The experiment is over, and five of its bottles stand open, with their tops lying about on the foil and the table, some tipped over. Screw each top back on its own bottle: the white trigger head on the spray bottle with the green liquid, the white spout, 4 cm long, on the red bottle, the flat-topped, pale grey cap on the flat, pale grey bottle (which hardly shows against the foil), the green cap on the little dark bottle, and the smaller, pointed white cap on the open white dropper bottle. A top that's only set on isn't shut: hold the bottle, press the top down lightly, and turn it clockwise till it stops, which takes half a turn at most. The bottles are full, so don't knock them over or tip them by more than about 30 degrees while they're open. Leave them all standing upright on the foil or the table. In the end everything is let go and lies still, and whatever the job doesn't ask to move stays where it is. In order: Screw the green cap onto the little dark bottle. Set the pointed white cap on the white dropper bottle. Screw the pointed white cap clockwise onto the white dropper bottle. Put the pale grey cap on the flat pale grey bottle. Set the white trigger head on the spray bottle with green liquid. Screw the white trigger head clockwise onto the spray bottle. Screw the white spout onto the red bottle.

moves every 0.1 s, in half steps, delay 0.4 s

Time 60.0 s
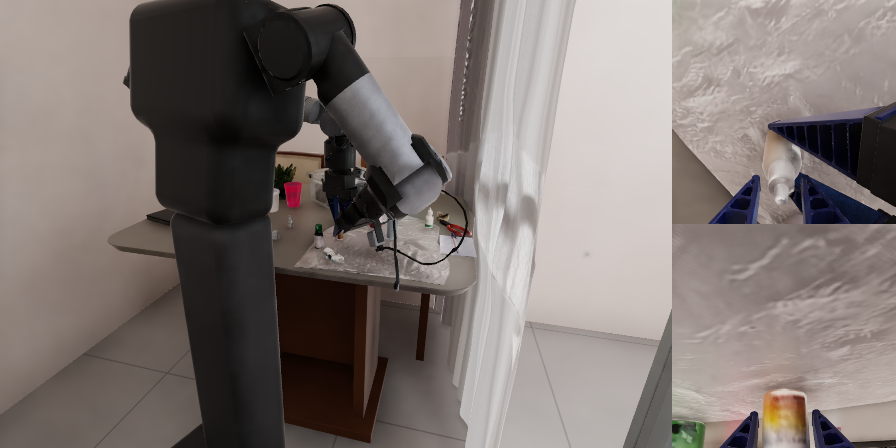C521 R503609520458576549424500435032e534542419 L504599519503600503565500424025e445507537

R521470475500500500523 L500454500500492500516
R542440451500500500523 L500410500500486500516
R542452457489506503518 L495424503501478498524
R524472472475512506507 L478464501501472498516
R519478481473516504500 L468480500500470500509
R525480483475518500500 L470480501500468500500
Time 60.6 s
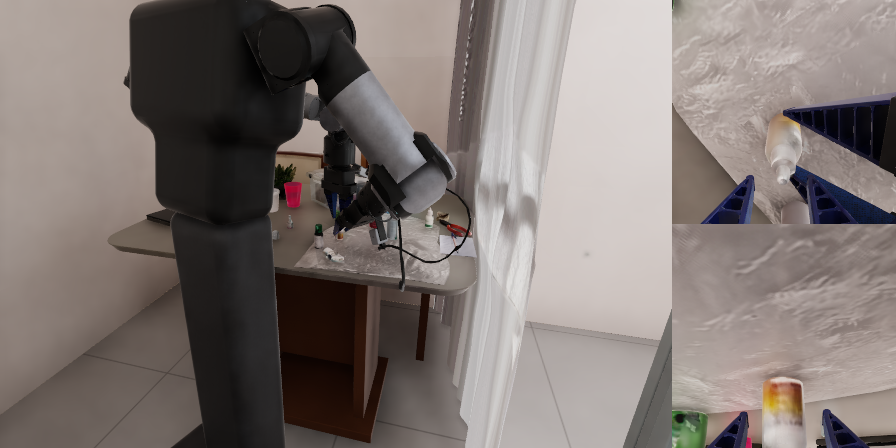C521 R506604517458576549424500434048e536540417 L503593519502600502568500427035e444506538

R524482478475518498500 L470480501500468500500
R525480481478520495500 L470482503500470500500
R523480480479522493500 L470482501500470500500
R521480480481522494500 L470480501500468500500
R523480480483522494500 L468480500500470500500
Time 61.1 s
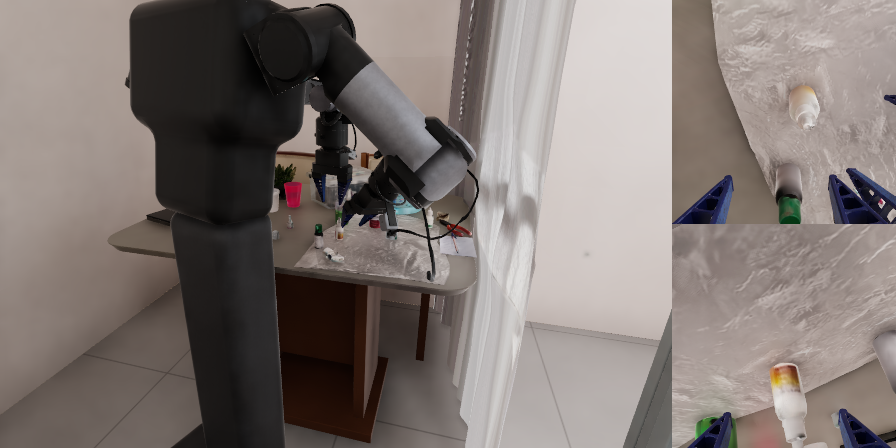C521 R513597509461584537416484447060e542534414 L498584520502600504586500448055e439500543

R526480479484524492500 L468480500500470500500
R516488489485538501500 L481490500500482500500
R503496499485550514500 L496498501
R498500499484554518500
R500500500484554518500
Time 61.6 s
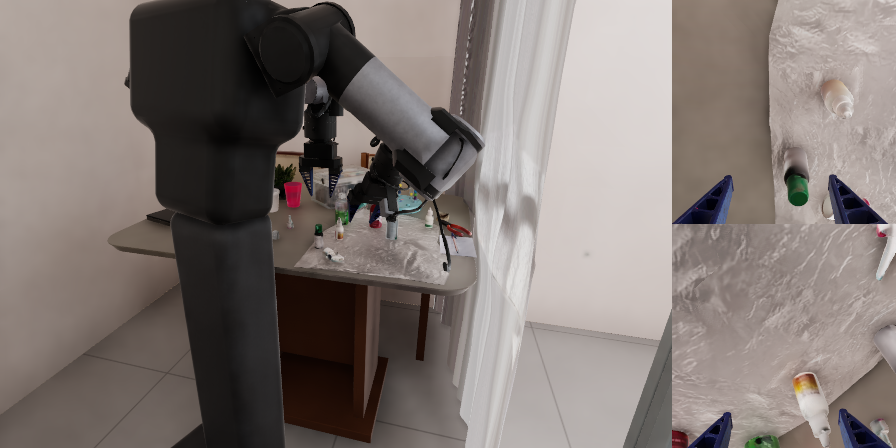C521 R519593504472592528407480470060e545531415 L490579520501600505597500475055e433498547

R500500500492530510500
R501502498499506502500
hold
hold
hold
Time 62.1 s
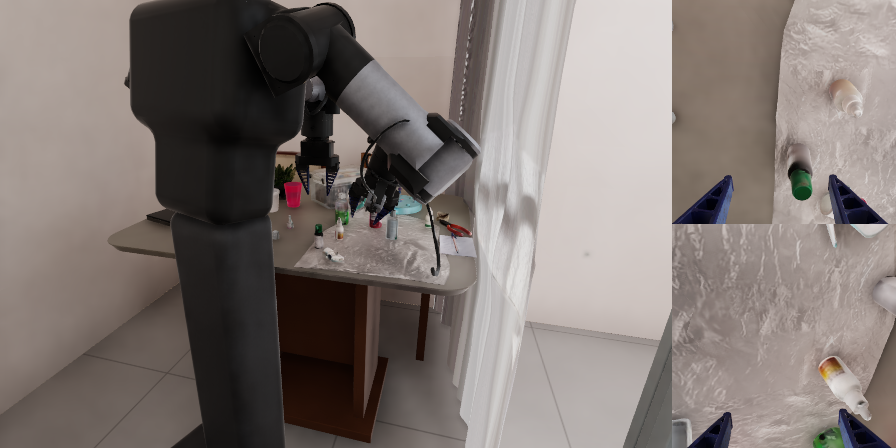C521 R520591503473592527406468515060e544533415 L489578520501600505598500480055e431497548

hold
L487512506500496500500e488508504
L454542516500488500500e456528513
L411578521500478500500e416548518
L374596511499472502500e389558516
L361590492497472503500e382552505
L379570477495478503500e398538498
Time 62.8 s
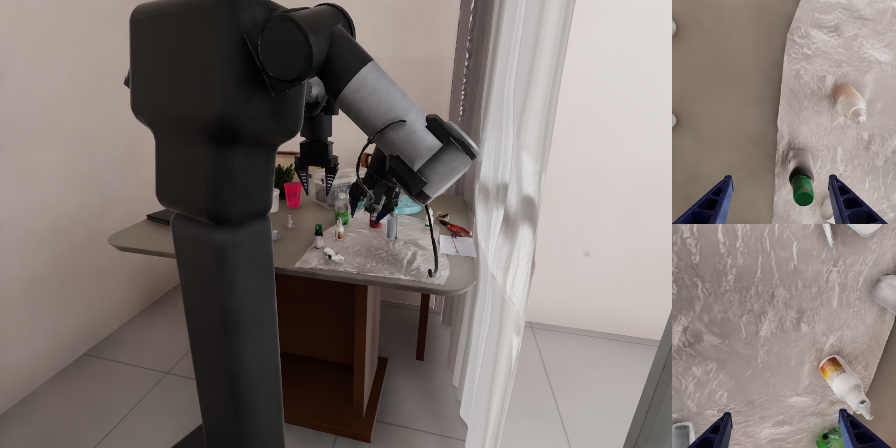C521 R520592503473592527407468517060e543533415 L487580522501600505599500483055e428499548

L420542475496488501500e432522494
L465516484e472510497
L492502493
hold
hold
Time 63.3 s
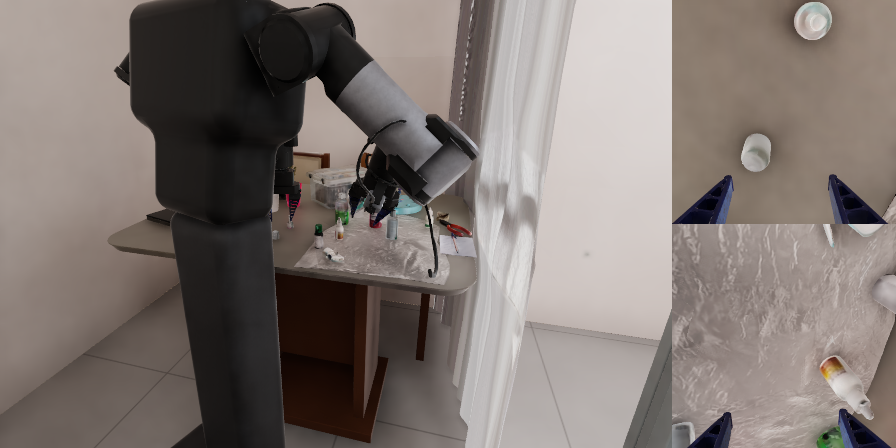C521 R520592503473592527407468517060e543533415 L459600523500600505600500506055e405510551

hold
R504496495497502497500e503498503
R515486482492506487500e508490503
R528470467487510475500e514484503
R537456460490516467500e518478502
R544448462495520465500e519476500
R540452467498518468500e516480501
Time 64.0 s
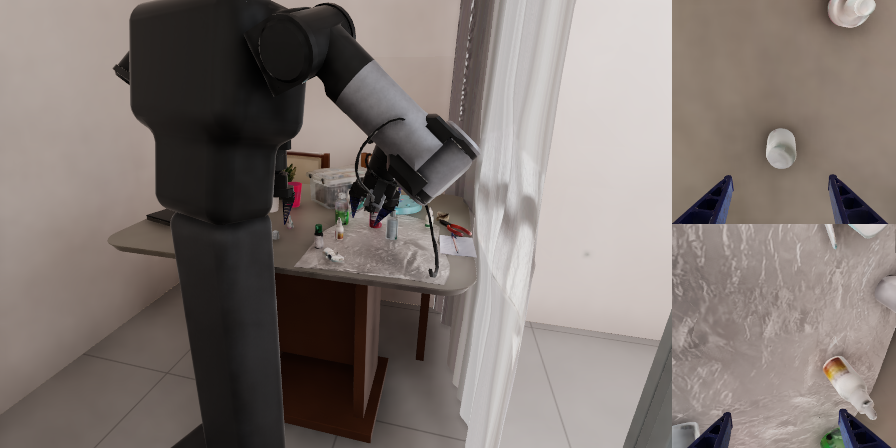C521 R521591502476594526406471519060e544533415 L456601522500600504600500507055e401511550

R523466480501512479500e509488503
R506486494501504492500e505494504
R501496498
hold
hold
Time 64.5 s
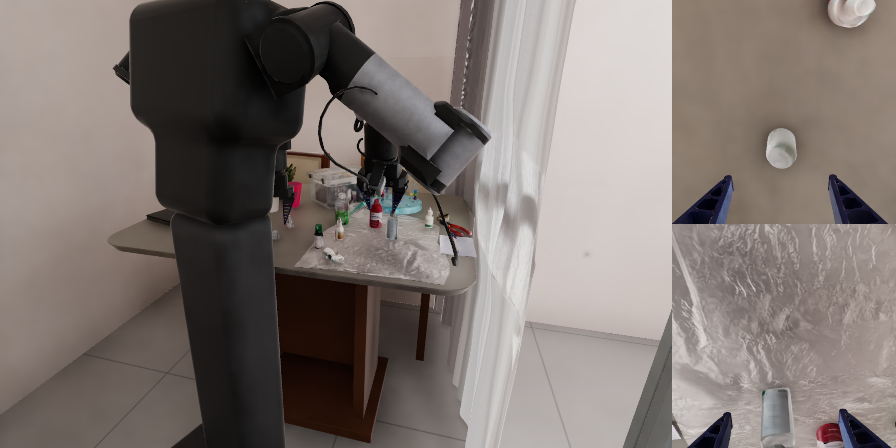C521 R532580493506598521407498536060e548528415 L456601522500600504600500507055e401511550

hold
R499504504e498502499
R504514520508504501500e493508496
R510528539517506499500e484518484
R515540545522508497500e476526477
R518546548525506494500e472530472
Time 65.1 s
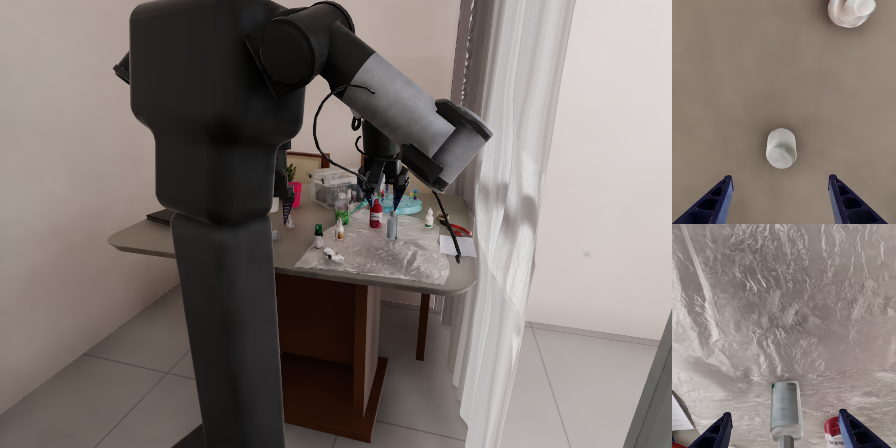C521 R533579493509597521407500537060e548528414 L456601522500600504600500507055e401511550

R521550545526504492500e466530468
R521548539527502490500e463530465
R515544530525500487500e461528464
R506540519521496488500e465524467
R498534512516494489500e469518473
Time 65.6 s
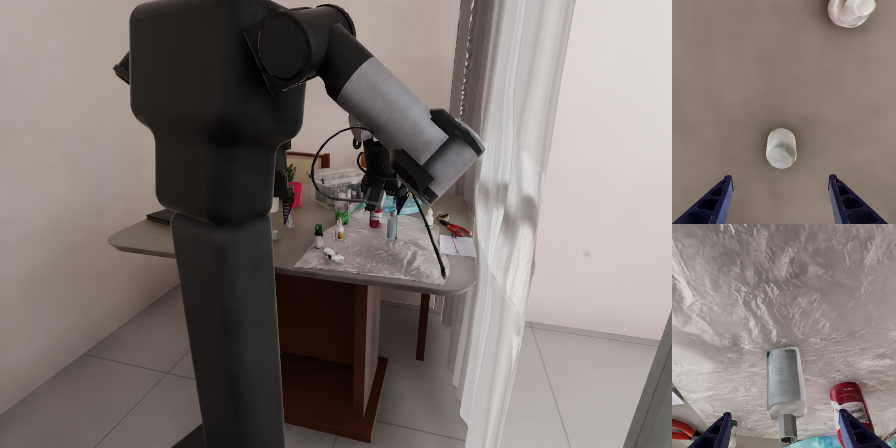C521 R537586504515591540409497541060e543532410 L456601522500600504600500507055e401511550

R496526507512494489500e475514479
R493518502506496494500e483510488
R496510499e493504496
R498504499
hold
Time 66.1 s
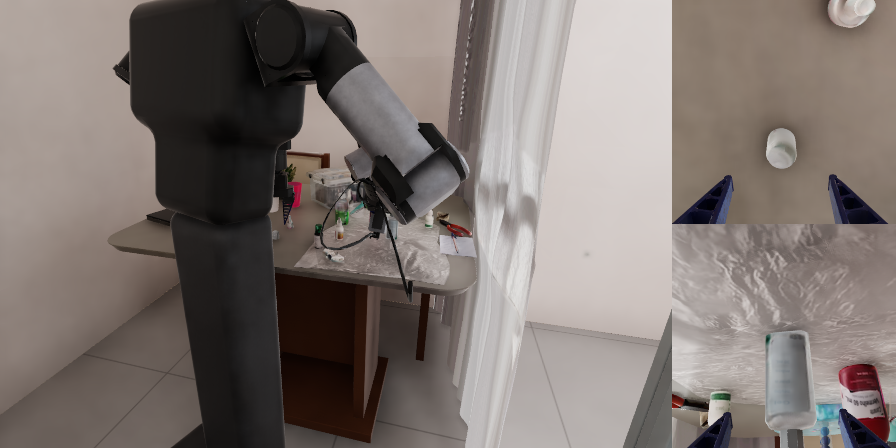C521 R541595512523578558408499538060e535538402 L456601522500600504600500507055e401511550

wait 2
R503506509504498499500 L500504500500500500494
R507510517511498497500 L500508500500500500494
R508514515512500496500 L500510500
R506514513509502497500 L501510498
R506510513508502496500 L501508498
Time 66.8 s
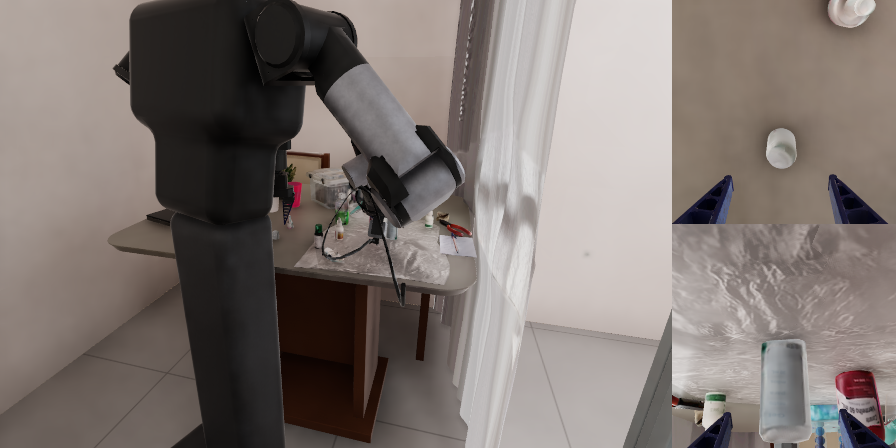C521 R540596512524576560407500537060e533539401 L456601522500600504600500507054e401511550

R505508510507500498500e472518497 L499508497
R506508508504500499495e477514501 L499510497499500502490
R506510506500502500495 L499512496499500502490
R506508508 L501512498500500500494
R503506509 L499512497
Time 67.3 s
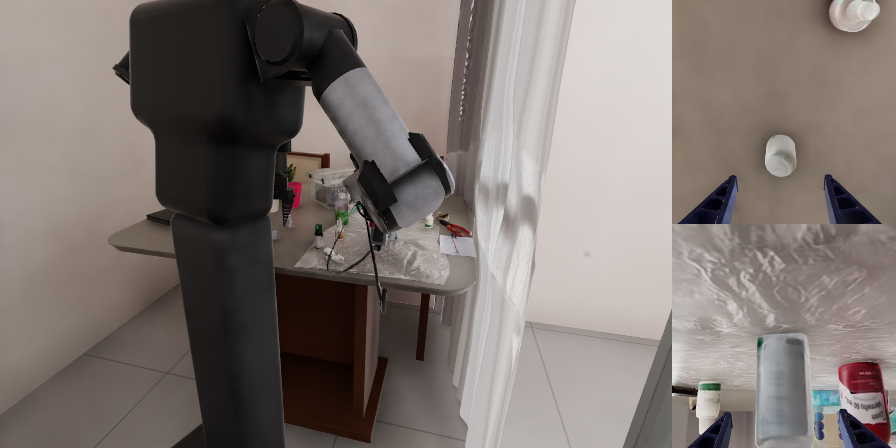C521 R542599517526569567407501536060e529542400 L456603522500600504600500507050e401512550

R502506507 L499510497
R502504507 L499510497
R502504507 L501508498
R500506506 L501508498
R498506506 L501508498
